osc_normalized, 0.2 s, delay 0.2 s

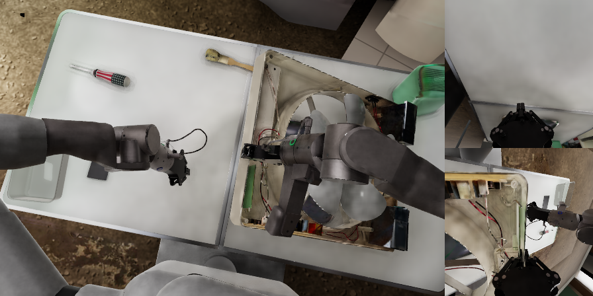R 310 -2 270, 7 52 -85, -3 86 51, 3. L 276 137 62, 0 -30 -95, 98 17 -6, 0. Camera 159 20 1019, 20 4 -98, 19 -98 0

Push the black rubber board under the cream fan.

[0.001, 0.073, -0.127, -0.086, -0.003, -0.002, 1.00, 0.034, 0.160, 0.020, 0.021, 0.013, 0.004, 1.00]
